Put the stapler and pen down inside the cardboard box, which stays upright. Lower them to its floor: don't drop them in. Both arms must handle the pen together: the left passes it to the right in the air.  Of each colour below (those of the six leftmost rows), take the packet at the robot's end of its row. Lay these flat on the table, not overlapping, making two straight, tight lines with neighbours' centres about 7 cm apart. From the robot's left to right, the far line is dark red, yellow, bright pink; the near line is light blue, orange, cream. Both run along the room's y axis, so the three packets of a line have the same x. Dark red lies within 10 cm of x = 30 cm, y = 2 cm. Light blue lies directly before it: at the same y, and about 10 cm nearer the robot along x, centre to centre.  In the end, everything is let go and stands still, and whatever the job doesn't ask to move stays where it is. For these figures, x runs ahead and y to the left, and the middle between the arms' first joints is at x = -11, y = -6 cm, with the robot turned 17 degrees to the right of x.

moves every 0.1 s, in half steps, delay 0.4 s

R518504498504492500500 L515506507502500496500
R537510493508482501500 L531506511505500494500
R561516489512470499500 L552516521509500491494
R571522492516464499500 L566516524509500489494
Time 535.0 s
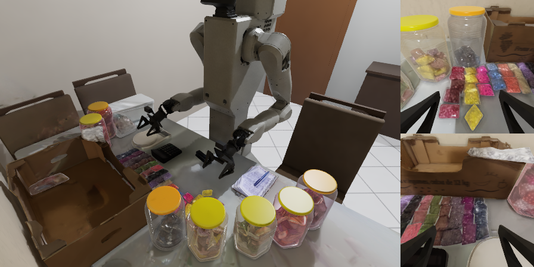C535 R419672504435537434429500570089e533659616 L511670421435535433428500569089e617659542

R583522489518458502494 L577522533513502485490
R589524490520454502494 L587526538515502485493
R591526490520452502493 L593526538516502483490
R587524492520454502500 L593528540516502483493
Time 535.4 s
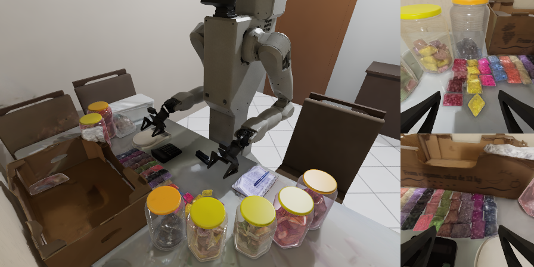C535 R428673501445540427419498559089e530658621 L518673424437541434428500569085e621656545

R589524492520454502495 L591528542516502483490
R589522490520454502500 L593528540516502483493
R583520489520454504495 L593530542516502483490
R579518487518454504500 L593528540516502481493
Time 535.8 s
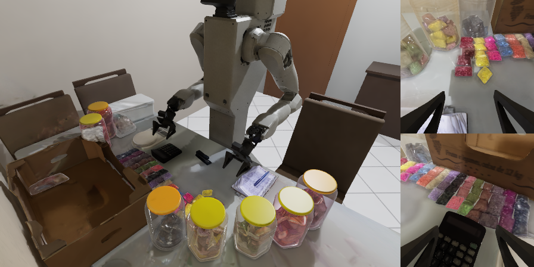C535 R446677498470549418405494530081e519654634 L535679431441555440429500570071e633648551

R581520487518454504495 L593528540516502481490
R579520487518456504500 L591526540516504483493e525450538
R577520487516456503495 L587526538515502485491e498464550
R573520486516456503500 L583526535513498485494
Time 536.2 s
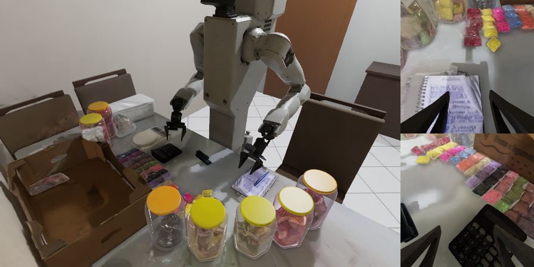C535 R467682495499559420400493497075e504651641 L554685439448567448429500571058e644637557

R563520487516460505495 L565522532511498489493
R553516487514464505500 L556520527511498491500
R539512487510472505500 L541514518509498493500
R527512490508480505500 L535510509505498492500
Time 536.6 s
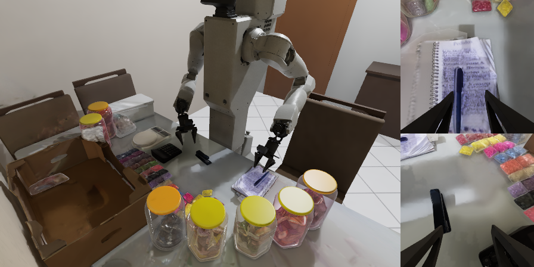C535 R489686492527568432408497460068e485652636 L575691448455579458432500573044e647628565

R516510495506486503500 L524504506e474504518
R510510499506490503500 L518504504502498498500
R502508500504496502500e499504492 L506504503
R496506502e504502498
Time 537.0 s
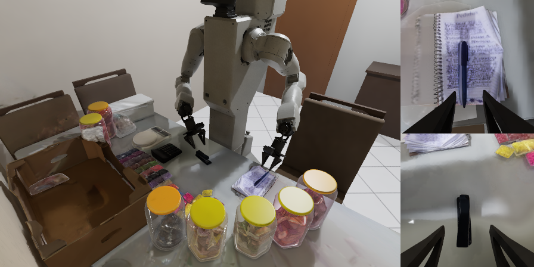C535 R500688489539573444418499442065e475654629 L583694452459584463432499573040e640627573

R496506504 L498496496
R500506504 L498496496
R500506504 L498498498
R498506504
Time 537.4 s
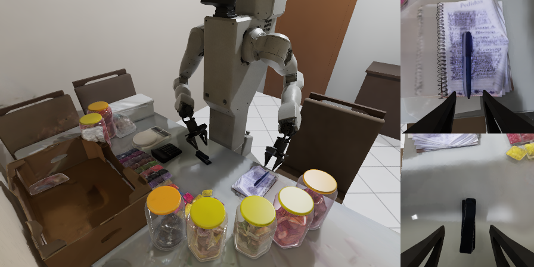C535 R503688489542574448422500437065e472655625 L586695453461585464431499573040e638627575

R500504504
hold
hold
hold
hold
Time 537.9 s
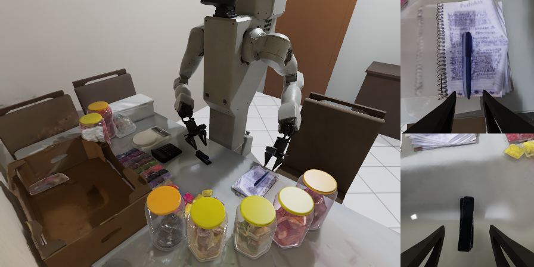C535 R502689489542575448422500438065e473655625 L586695453461585464431499573040e638627575

R505520494502500502495 L497510494500500500494
R507542489506502505495 L491520491500500500494
R509548487506502505495 L491524489
R508536483502504504500 L491522489
R503528486502502502500 L495518490e478520496
R505522490502502500500 L497514492e476518498
R503518492e525510492 L493512493
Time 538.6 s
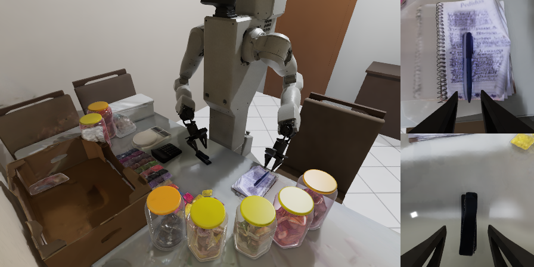C535 R503695489540577451422501438059e474656624 L585697452461585464431499573034e637629574

R503514492502500502500e529510492 L494510495
R510512495 L496508498
R506508495 L496506498
R502504496500502500460 L496504498498502500466
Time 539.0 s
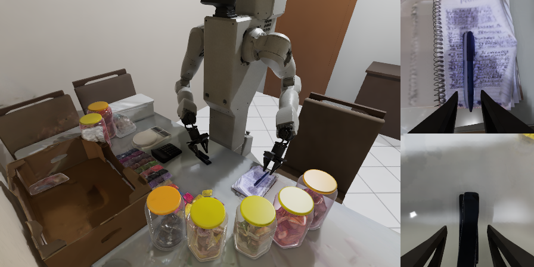C535 R504701487537579451420500439058e477658622 L584700450462585464431500573034e634632572

R500500496500502500460 L498502498498502500466
R502498498498500500470 L500502500500500500481e488504503
R500500498498500500486 L502502500500500500492e488504505
R500500500500500500486 L498502500500500500492
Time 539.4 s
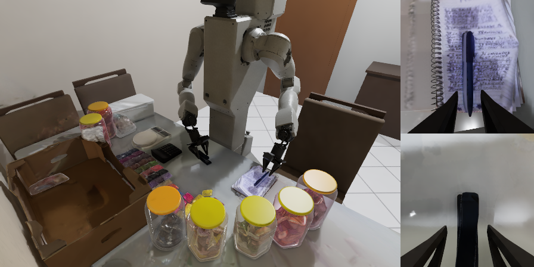C535 R504703486537580452420500440050e480659621 L583702450461585465431499573027e633633572

R500500500500500500486 L500502500500500500492
Re510502501
hold
R504500500
